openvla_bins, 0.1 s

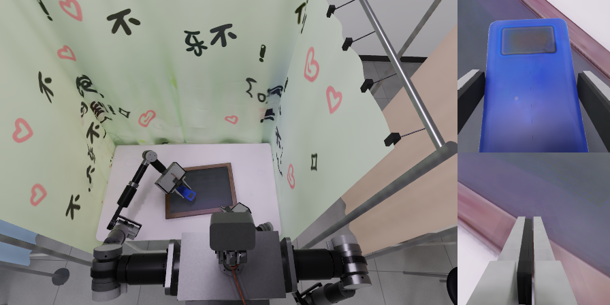R -36 311 1416, -58 -21 79, 72 -59 37, 0. L -237 218 1403, 58 69 42, -55 72 -43, 52. Camera 1408, 2 -51 -86

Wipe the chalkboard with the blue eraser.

128 128 128 128 128 128 0 134 128 130 128 128 128 108
